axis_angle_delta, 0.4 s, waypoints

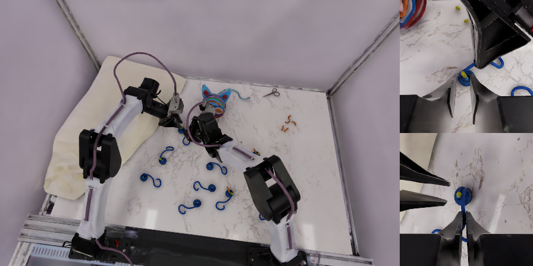R 456 43 39, 62 54 -57, 19 -80 -56, 5. L 482 74 63, -6 -84 -53, -100 7 0, 19. Camera 54 -30 864, 44 2 -90, 6 -100 1

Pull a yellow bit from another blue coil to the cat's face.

right gripper: 0.0
left position: -0.1 -0.5 -0.8; rotation: 0.57 -0.77 0.28 0.2; gripper: 1.9
